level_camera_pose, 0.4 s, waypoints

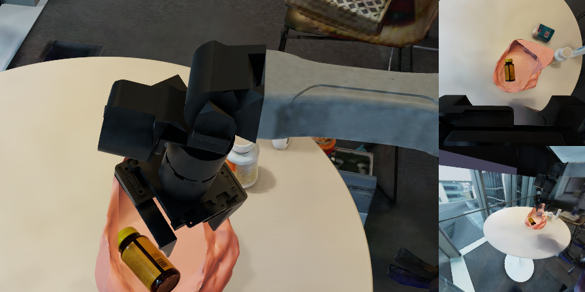R -33 622 417, -23 94 26, 81 3 58, 62. Camera 818, 0 74 67, 100 0 0
R492656354477594526581503558062

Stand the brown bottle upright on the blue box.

R477684370463593492571534562067
